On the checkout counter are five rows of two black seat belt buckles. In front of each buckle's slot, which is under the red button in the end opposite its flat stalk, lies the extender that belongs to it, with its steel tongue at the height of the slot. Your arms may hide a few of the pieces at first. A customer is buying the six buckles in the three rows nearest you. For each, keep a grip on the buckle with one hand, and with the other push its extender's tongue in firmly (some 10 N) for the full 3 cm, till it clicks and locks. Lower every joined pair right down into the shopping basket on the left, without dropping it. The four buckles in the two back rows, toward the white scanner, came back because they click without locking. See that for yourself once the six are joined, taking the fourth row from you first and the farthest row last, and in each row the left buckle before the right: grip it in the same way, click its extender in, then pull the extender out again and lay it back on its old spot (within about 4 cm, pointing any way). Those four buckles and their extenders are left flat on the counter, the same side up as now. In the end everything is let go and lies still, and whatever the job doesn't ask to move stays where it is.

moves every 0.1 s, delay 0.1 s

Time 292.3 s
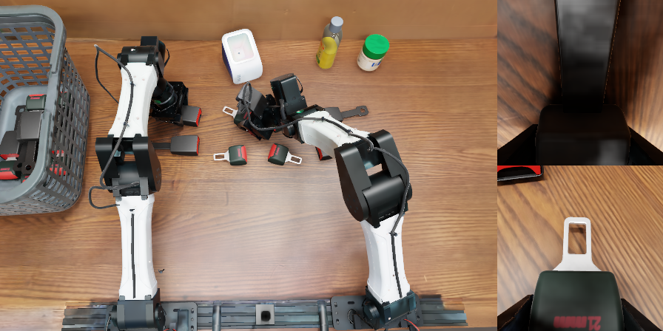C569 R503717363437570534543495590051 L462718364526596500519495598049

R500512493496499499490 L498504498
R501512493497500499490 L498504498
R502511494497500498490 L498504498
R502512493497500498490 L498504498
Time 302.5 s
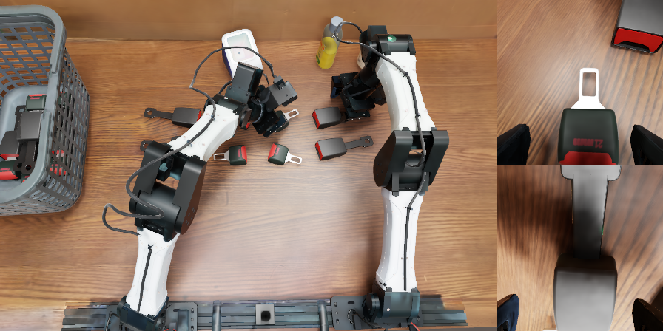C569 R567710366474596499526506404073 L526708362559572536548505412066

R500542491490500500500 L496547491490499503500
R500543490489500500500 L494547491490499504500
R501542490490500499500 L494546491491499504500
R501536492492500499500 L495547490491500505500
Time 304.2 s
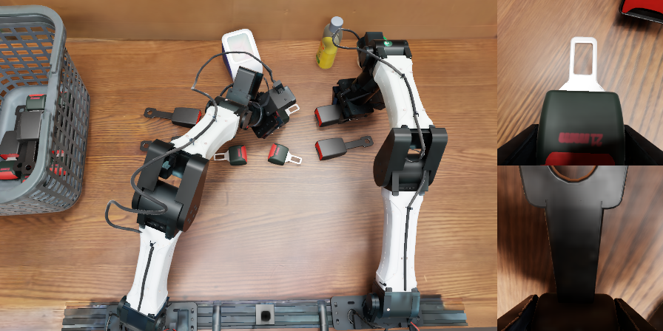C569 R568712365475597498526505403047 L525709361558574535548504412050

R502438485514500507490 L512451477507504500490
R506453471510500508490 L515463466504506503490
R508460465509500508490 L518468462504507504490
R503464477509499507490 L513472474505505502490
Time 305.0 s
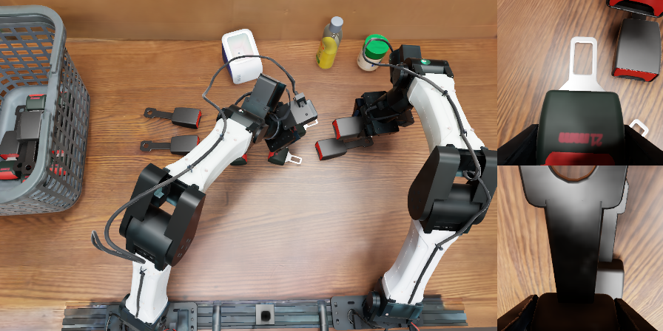C569 R576700346472596506520511403047 L534697343556577530538509408050

R504470480511499507490 L512475474505505502490
R503473477511499507490 L510477472505504503490
R505475468509499507490 L512478465504505504490
R502474479510499506490 L511478474504504502490
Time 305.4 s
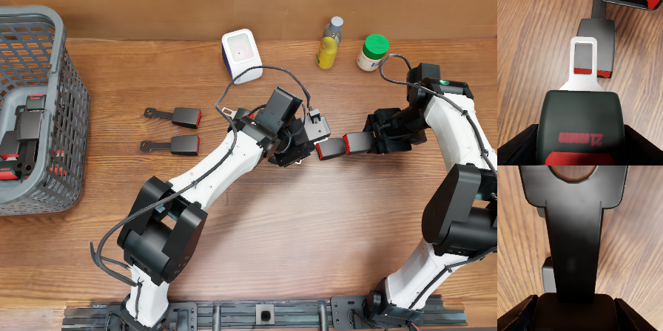C569 R581699335470595507516513402047 L538695333554580527531511406050

R503475481511499506490 L511477475504503501490
R503478478511499506490 L510479472503503502490
R506480469509499507490 L512479466503503503490
R503479480509499506490 L511478474503502501490
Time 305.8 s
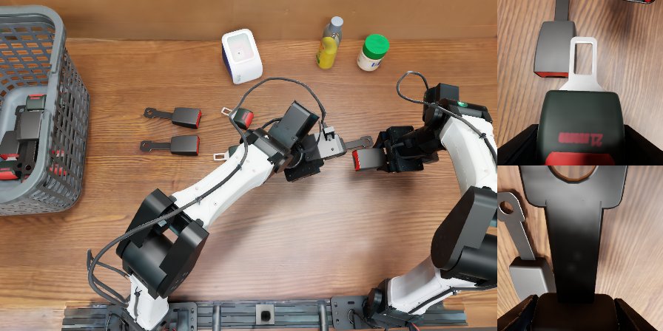C569 R585699324468594509513514402047 L543694323552582524524512404050

R502480480510498506490 L511475477503502500490
R502481475509498506490 L512474476504502500490
R504483468508499507490 L516470473505503500490
R502482480508499506490 L514470479505502498490
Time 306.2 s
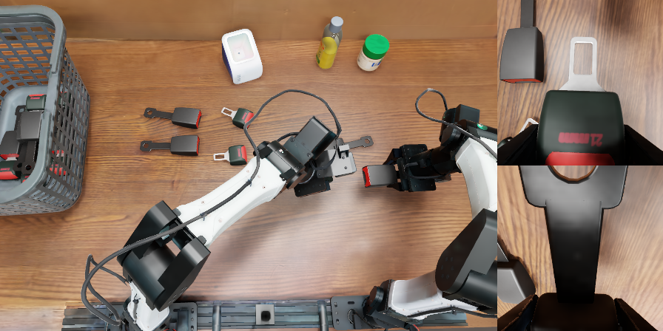C569 R590698313466594511510515402047 L547693313549585520518513402050

R501484479509498505490 L515468480505501498490
R503485476509498505490 L516466479505501498490
R506486469509499505490 L521463473505503498490
R502486482509498505490 L519462483506502495490
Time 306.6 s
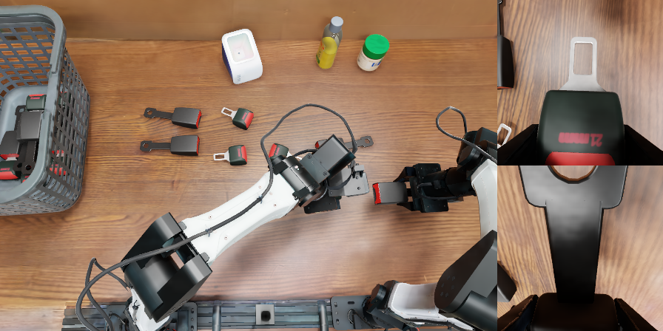C569 R594697302465593512506515401047 L551692303546587517511514402050

R502487482510498504490 L518468483505501497490
R504488478509498504490 L517477480503501500490
R507488470508499504490 L520483474502502502490
R504488481509498503490 L519486480
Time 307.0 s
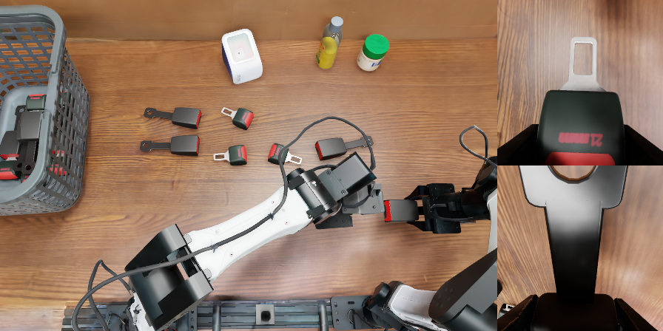C569 R598697292463592513503515401047 L556688294544589516505515401050

R503490485509497502490 L516490484502501500490
R503490485508497501490 L513491487502500501490
R502491484507497501490 L513489487502500501490
R502491487507497500490 L514488489502500500490
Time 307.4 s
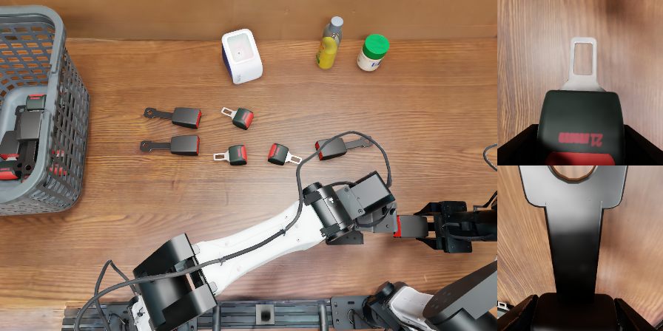C569 R602697283462591515501516401047 L560688286541590514500515401050

R501492491507497500490 L512488492
R500492494506497500490 L510490495501499499490
R495492499505498502490 L508492496
R491493502504499504490 L508494497502499498490
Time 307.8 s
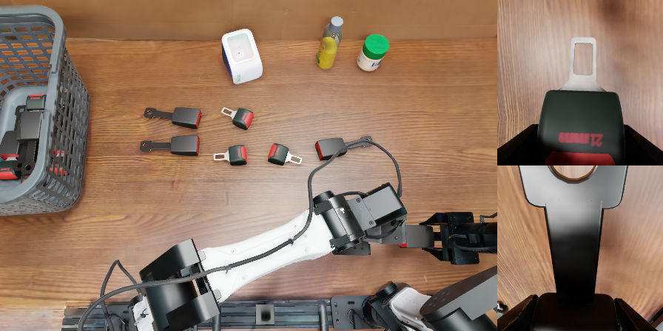C569 R604697279462591515501517401047 L562687281540591512497515401050

R489493504504500505490 L507496497503499498490
R488494505503501506490 L507497496503499498490
R487494506502501506490 L505500496502499498490
R488494507503501506490 L502501497
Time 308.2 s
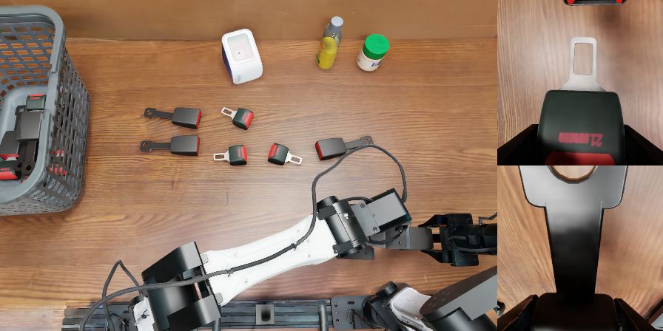C569 R603697278460591514501516401047 L564687279541590513496516401050

R490495507503501505490
R490495507504501505490 L500498501
R490494507504501505490 L501496501
R491494507504501505490 L501496501
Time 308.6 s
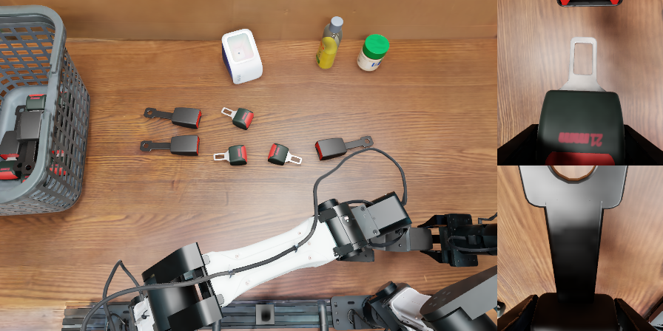C569 R602697277460590513500515401047 L564688279541590513496516401050

R491494508504501504490 L501497501
R493495508504500504490 L500497500
R495496506503500503490 L500497500
R497497504 L500497500
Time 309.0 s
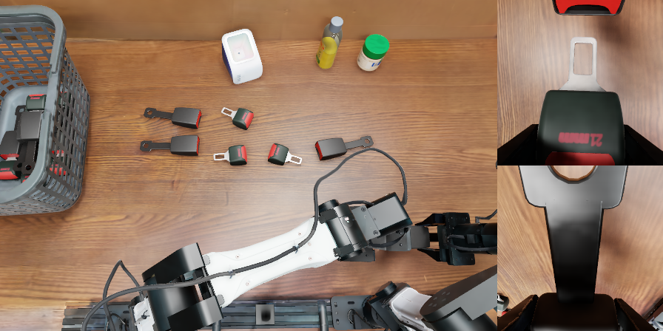C569 R601696278457589515499516401047 L564688279541590514498517401050

R499498502 L500496500
R501498501 L500497500
L500497500
R502499501 L500497500
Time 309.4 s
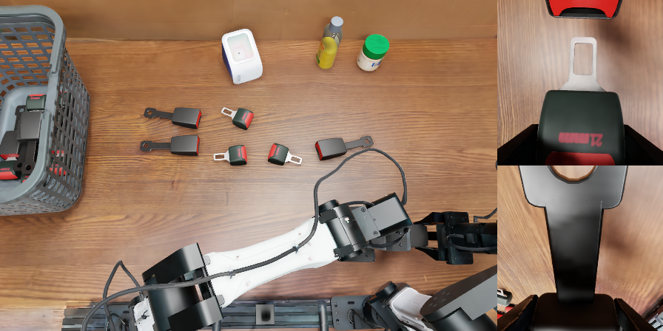C569 R600696279455588516499517402047 L564688279541590514498517401050

R502499501 L500497500
R502499501 L500497500
R502499501 L500497500
R502499501 L500497500
R502499501 L500497500
R502499501 L500497500
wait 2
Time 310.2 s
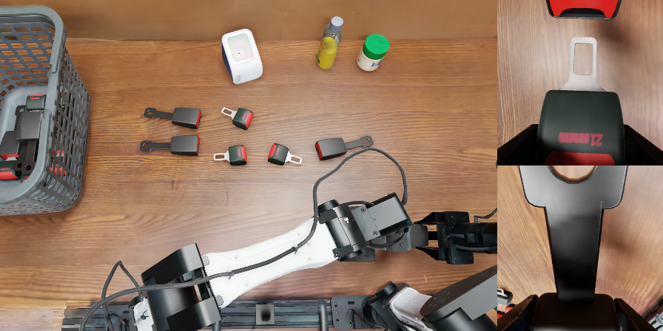C569 R600695279455588516499518402047 L564687279542590515498517401050

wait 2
R498500501500498499490 L501499500500498500490
R495500502500496499490 L502499499499496499490
R494500502500496499490 L503499499498496499490
R495500502500496500490 L503498499498496498490
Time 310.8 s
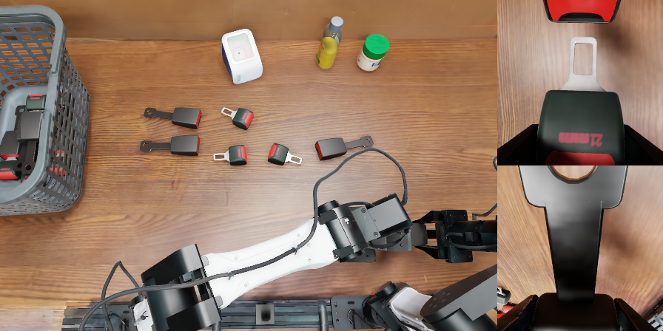C569 R599695280455588515502518402047 L564687279542590515499517401050

R495500502500496499490 L504498500498495498490
R496500501 L504498500499496498490
L503498500499497498490
L503498501
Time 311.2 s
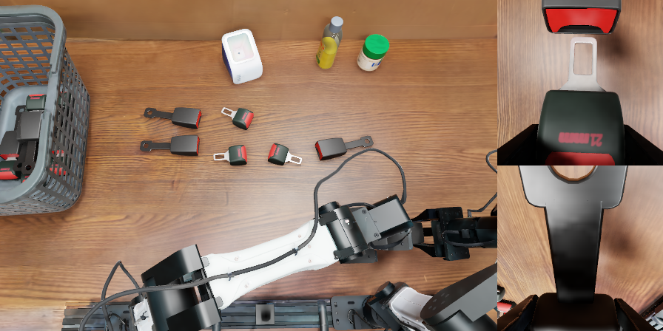C569 R597695281455588513506518402047 L564687278542590515503515401050

L502499501
L502499501
L502499501
hold
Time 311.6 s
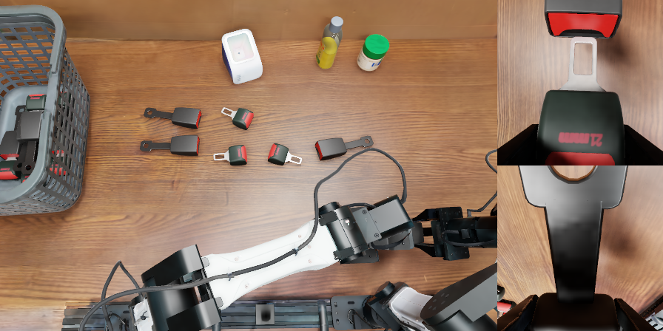C569 R597695281455588513506518402047 L565687278542589515504515401050

hold
R496500501501498500490 L501499501499498499490
R492500503501495500490 L501499501498496499490
R489499505502494500490 L500499501497493499490
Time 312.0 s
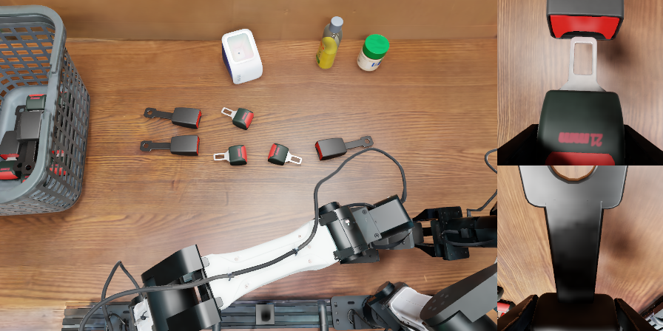C569 R597695281455588513507518402047 L565687278543589515505514401050

R488498506502494501490 L500499501496491498490
R486497506503494502490 L502499500495489497490
R483495507504495504490 L503498500494489497490
R474491507505495508490 L507495500494489494490
